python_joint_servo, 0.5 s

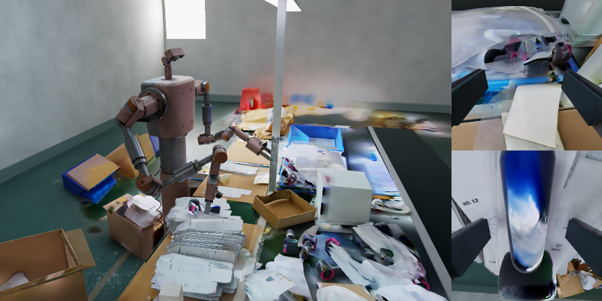R joints 137 -61 -119 -89 50 128 12, 383 -377 109, -17 -5 -98, 30 -95 -1, 78. L joints -89 -86 138 -117 40 71 -48, 544 231 167, 86 -2 -51, -1 -100 2, 78. Camera 944 -1676 907, -32 88 -34, 94 34 0
right.servo_j([2.393, -1.069, -2.081, -1.552, 0.864, 2.236, 0.216])
right.gripper.move(0.078)
left.servo_j([-1.557, -1.498, 2.414, -2.035, 0.701, 1.231, -0.837])
left.gripper.move(0.078)

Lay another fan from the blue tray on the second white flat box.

right.servo_j([2.505, -1.087, -1.939, -1.519, 0.974, 2.317, 0.237])
left.servo_j([-1.312, -1.359, 2.090, -1.815, 1.100, 0.410, -1.278])
